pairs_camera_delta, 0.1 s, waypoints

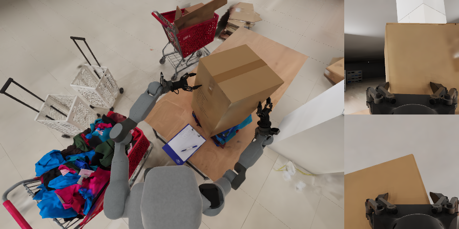R 540 -93 834, -32 -83 -45, 78 -50 38, 89. L 173 -222 900, 97 -23 -8, 18 91 -37, 89. Camera 1284, 0 -45 -89

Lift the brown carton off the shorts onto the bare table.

R: position x=-15 y=-3 z=+6 rotation rx=-0.4 ry=+0.2 rz=-0.5 | L: position x=+16 y=+12 z=-5 rotation rx=+0.8 ry=-0.1 rz=-0.2 grip=+1
